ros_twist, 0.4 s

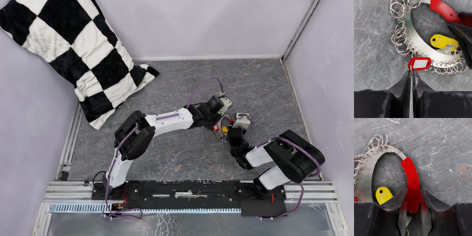R 290 -225 19, 92 -13 -38, -15 -99 -3, 18. L 298 -121 59, 42 -48 -77, -75 -66 0, 1. Camera -167 14 956, 48 3 -88, 1 -100 -3

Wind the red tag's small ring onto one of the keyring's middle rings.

right_twist: {linear: {x: 0.000, y: 0.000, z: 0.000}, angular: {x: 0.00, y: 0.00, z: 0.00}}
right_gripper: {position: 0.000}
left_twist: {linear: {x: 0.001, y: 0.002, z: -0.002}, angular: {x: 0.00, y: -0.01, z: 0.00}}
left_gripper: {position: 0.000}
